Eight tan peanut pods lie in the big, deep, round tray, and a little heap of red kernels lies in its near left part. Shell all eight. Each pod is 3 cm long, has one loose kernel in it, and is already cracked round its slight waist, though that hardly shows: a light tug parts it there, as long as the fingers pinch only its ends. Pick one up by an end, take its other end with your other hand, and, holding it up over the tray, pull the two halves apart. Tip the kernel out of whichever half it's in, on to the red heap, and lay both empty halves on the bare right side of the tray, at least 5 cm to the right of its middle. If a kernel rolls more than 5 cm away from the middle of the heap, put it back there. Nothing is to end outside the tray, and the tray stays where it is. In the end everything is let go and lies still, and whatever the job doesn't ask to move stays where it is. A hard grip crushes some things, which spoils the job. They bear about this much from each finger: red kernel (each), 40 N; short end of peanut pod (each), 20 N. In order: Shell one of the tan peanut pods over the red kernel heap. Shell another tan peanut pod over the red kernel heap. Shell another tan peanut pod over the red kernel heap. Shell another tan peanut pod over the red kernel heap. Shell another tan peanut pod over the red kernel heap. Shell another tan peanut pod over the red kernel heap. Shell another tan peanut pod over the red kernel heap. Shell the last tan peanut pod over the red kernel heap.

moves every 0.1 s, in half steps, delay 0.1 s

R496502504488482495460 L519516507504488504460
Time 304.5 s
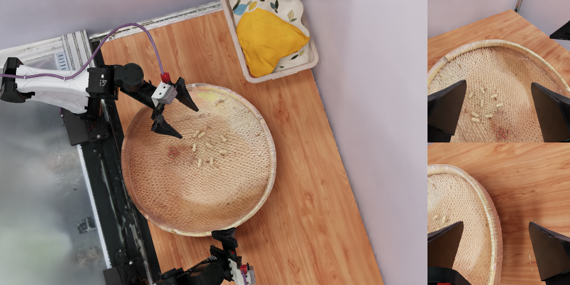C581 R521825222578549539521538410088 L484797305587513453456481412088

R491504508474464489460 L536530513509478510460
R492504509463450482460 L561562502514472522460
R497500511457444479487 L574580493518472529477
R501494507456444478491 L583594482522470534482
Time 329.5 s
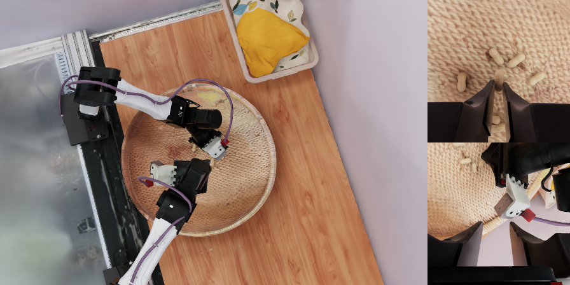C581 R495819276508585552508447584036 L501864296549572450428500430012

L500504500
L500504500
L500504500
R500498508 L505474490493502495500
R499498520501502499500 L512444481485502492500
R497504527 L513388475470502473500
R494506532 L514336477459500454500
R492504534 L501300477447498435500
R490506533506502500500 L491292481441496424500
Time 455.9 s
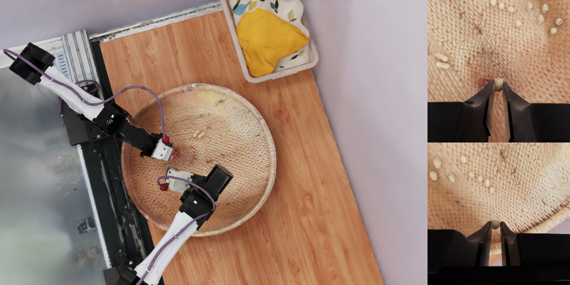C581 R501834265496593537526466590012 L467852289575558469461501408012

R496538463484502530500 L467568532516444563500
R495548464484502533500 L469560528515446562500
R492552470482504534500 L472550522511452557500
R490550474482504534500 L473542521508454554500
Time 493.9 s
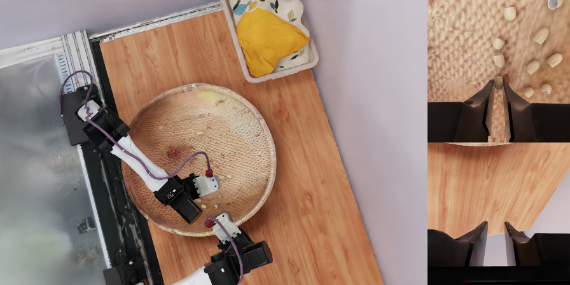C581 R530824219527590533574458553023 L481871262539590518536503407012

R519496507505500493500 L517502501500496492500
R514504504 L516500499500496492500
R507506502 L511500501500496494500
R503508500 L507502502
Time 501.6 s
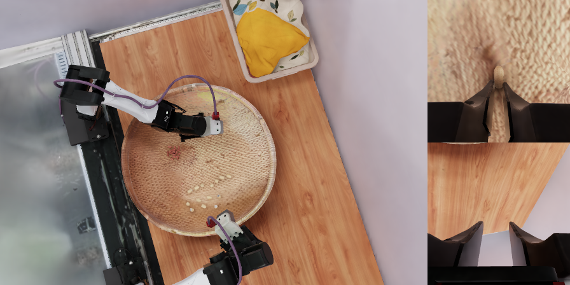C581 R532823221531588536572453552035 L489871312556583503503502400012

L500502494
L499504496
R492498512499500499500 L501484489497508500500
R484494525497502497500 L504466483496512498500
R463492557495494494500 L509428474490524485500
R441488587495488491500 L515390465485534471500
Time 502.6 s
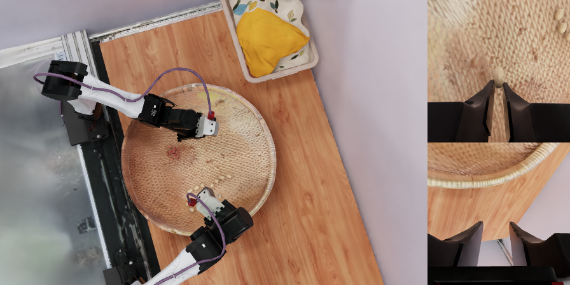C581 R520822241529589536560454565036 L492853305570569484485492401012

R412484632497462481500 L511378440481552434500
R414484638498456480500 L508380437480552429500
R421492646497448479500 L506380438479552425500
R425504647496442477500 L504378438479554419500
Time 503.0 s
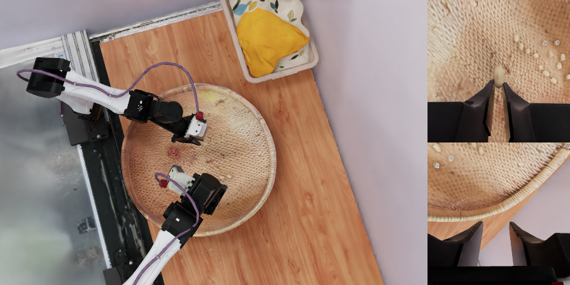C581 R504820262526587541540452578036 L492841297579547461463487408011

R436512627493442477500 L499396448481552421500
R450516606494444478500 L494410454482550425500
R467514572496454480500 L493436468485542435500
R481512551498460483500 L494460478490536447500
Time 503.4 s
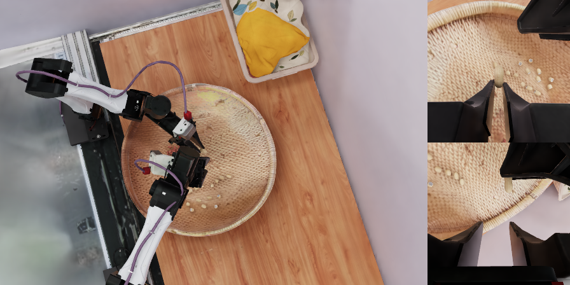C581 R494824280520588543513454588036 L493834291578519441442490419011

R488510535499470487500 L494478490494528460500
R492514524499476490500 L495486497496520471500
R491516516499484493500 L494480500498514477500
R489516512499488496500 L494474500500510482500
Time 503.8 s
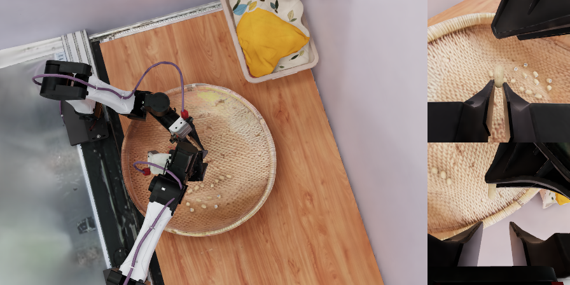C581 R494824284520587546500454589036 L493836290573507432432494427011

R488518508496490498500 L494472500499506484500
R487518506496492498500 L494476500499504487500
R487520503497494500500 L496482501500502492500
R487518503497494500500 L496488501502502493500
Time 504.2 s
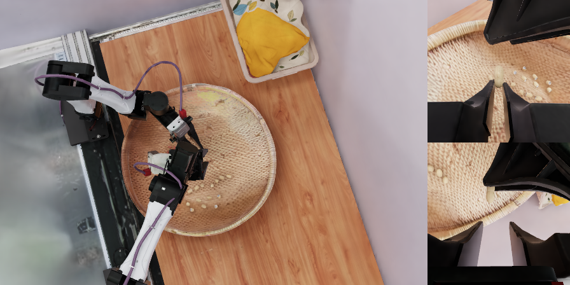C581 R494824285520586546497454589036 L493834289571503430430497428011

R487516503 L497488503
R490508504 L497490503
R496502504 L499490501
L499490501
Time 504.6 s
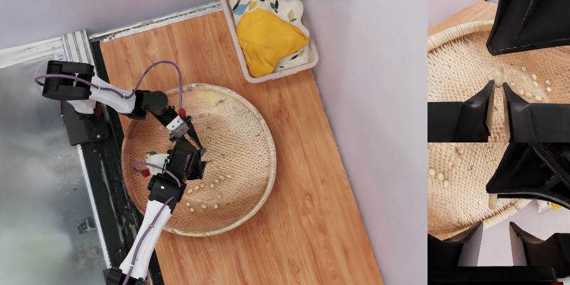C581 R493826285519587545495455589036 L492834289571503430430497429011

L500492500
L500496500
hold
hold
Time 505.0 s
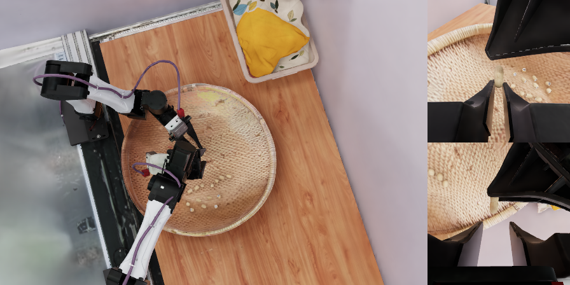C581 R493826285519587546494455589036 L492833289571502430430499429011

hold
R501508504
R502514511503502500500
R501522513
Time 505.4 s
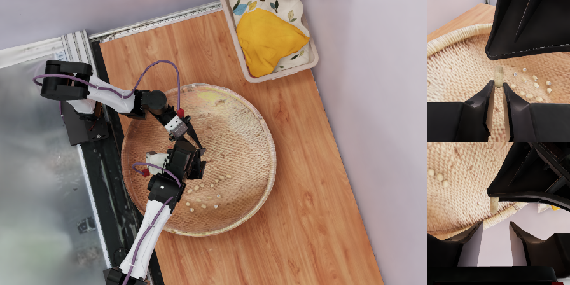C581 R493826285519587546494454589036 L492833289571502430430500429011

R501526513
R499524511500500500500
R499520511
R498514510
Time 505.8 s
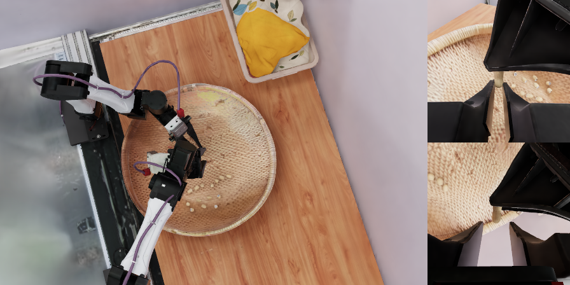C581 R493830286519587546494455589036 L492833289571502430430500429011

R500512508
R500508506
R501504504
R500504503
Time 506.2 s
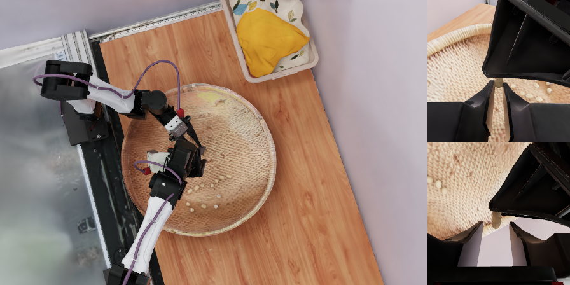C581 R493831287519587546494454589036 L492833289571502430430500429011

hold
hold
hold
hold
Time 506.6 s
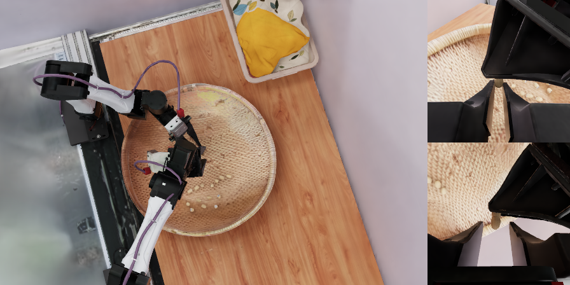C581 R493831287519587546494454589036 L492833289571502430430500429011

hold
hold
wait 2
R500500500499502501473
R500500500499502501473
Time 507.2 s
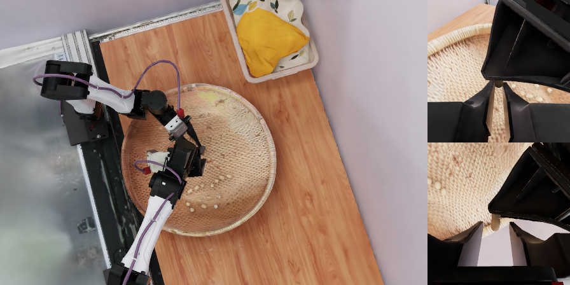C581 R493832288519587546494454589032 L492833289571502430430500429011

R500500500499502501481
hold
R501496499
R501496499
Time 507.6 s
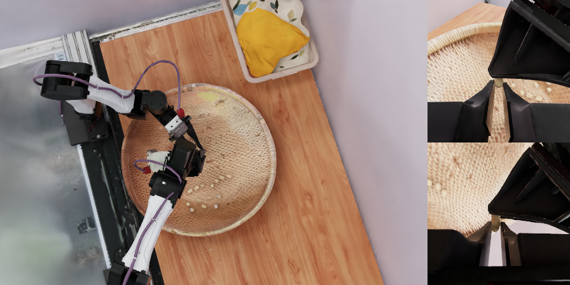C581 R493832288519587546494454589012 L492833289571502429429499429011

R500494492497498503500 L499500501
R501492486494498502500 L497504503
R505480482497498503500 L496508504
R514468477 L493512507
R517470471497500503500 L474522510506490510500
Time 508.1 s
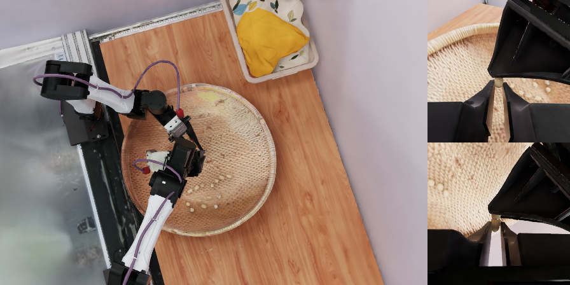C581 R492832287518588545495456589012 L491833289570501429429500430011

R520474466496500504500 L455534513516480521500
R530478455494504505500 L435560517525468537500
R536484444493506507500 L425578515534462544500
R537484440492506512500 L425600518537456553500
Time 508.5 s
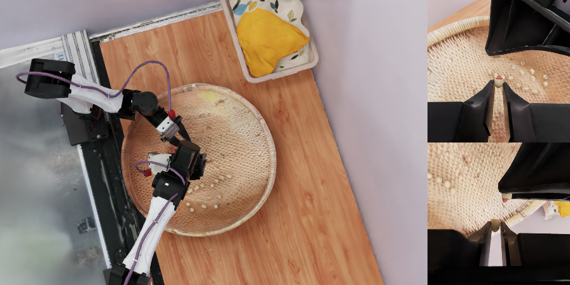C581 R494831283515590541498458591012 L485833290575507434434500425011

R535484437492508515500 L426622528540450563500
R541486434493510519500 L431630540541446570500
R544496432492514521500 L435626544540444572500
R541512434490514525500 L445610546534442571500
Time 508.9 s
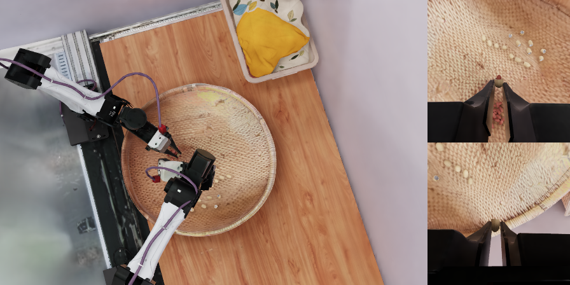C581 R501830274512593536509463592012 L473844288579535450447500415011

R539528441489516526500 L455586543529442565500
R530542449486516529500 L467570538525442561500
R524548455486518529500 L468564534521442559500
R518552460487520530500 L474554528516446560500
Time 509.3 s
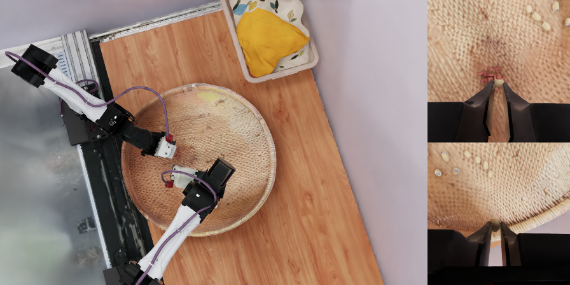C581 R508834266505596528522471593012 L466857292572565475467500405011

R513552464488522532500 L477544526514448557500
R509556468488524532500 L483532520510452553500
R506556473487524533500 L483526517507456550500
R501558477487524533500 L484520515504460547500
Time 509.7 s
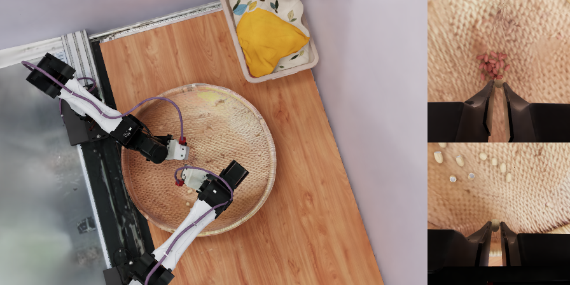C581 R511844262495598520535483592012 L464863292555583493488500401011

R497558479487524533500 L485514516503462546500
R506558489490522528500 L484510515500464543500
R518556500495520521500 L481508512500468543500
R514554501499514514500 L480506510498470542500
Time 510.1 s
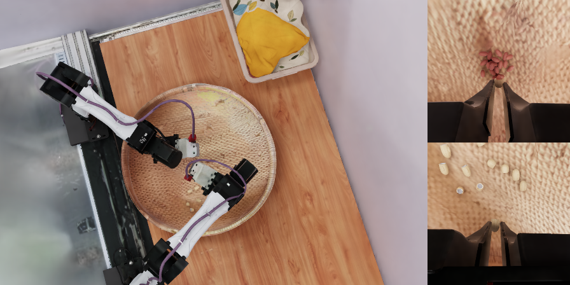C581 R512854261485598514546495589012 L465865293540592502504500400011

R505556493499510511500 L478504509496472541500
R498548489502506509500 L478502509496472541500
R494550487502504509500 L478500509495472539500
R494548487502504509500 L480498507495478542500
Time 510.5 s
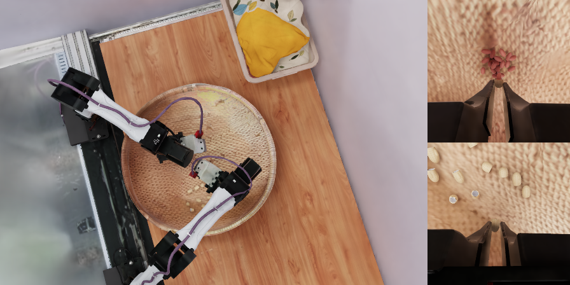C581 R513862261482598512550498587012 L465866293525597504516500401011

R495544488501504507500 L478498506495484545500
R495538488501504507500 L478498506493490546500
R494534487500502508500 L474498504493494546500
R494530487500502508500 L477496504493498549500
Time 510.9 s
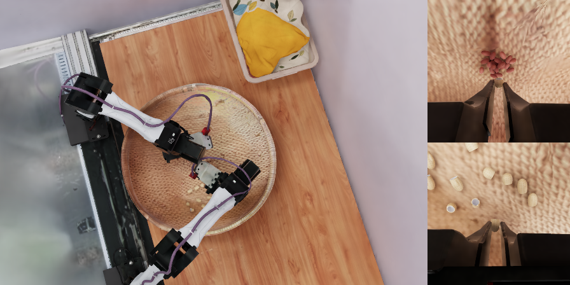C581 R513868260481597512550499587012 L466866293509600501524499403011

R494528487501502507500 L484494501493500549500
R494524487501502507500 L492494497493502549500
R494522487501502507500 L490492498492502548500
R496514490501502507500 L477490502495504539500
